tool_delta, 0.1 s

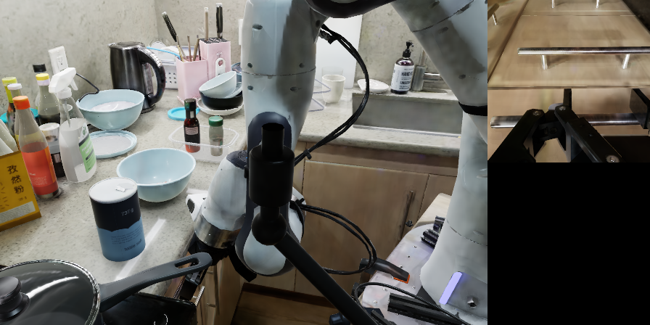R -115 623 588, -36 93 6, -23 -2 -97, 61. Camera 523, 0 48 88, 100 0 0

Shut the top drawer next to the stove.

R504501488500499500501
